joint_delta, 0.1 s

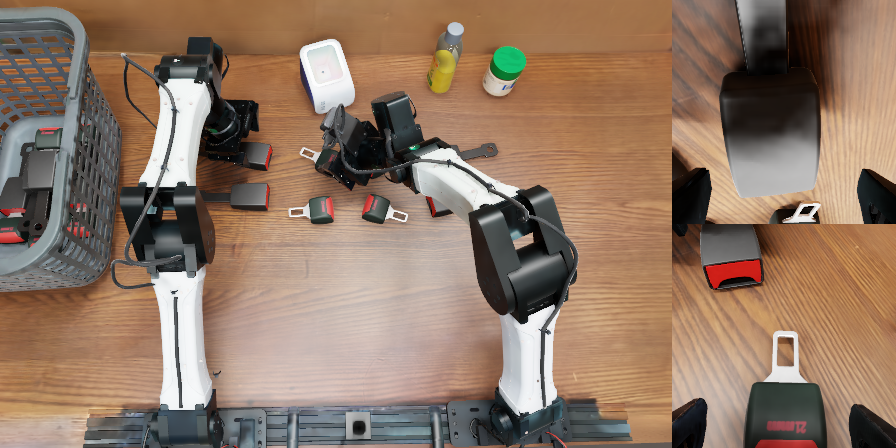R joints 21 127 86 -9 -29 -33, 487 25 61, 37 66 -65, 89 -46 4, 68. L joints -1 150 143 -78 17 -78, 518 187 53, 5 -30 -95, 96 -24 13, 71. Camera 35 46 888, 35 -3 -94, -4 -100 1

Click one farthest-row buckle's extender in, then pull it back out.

R497506515500506499501 L507483500505490494501
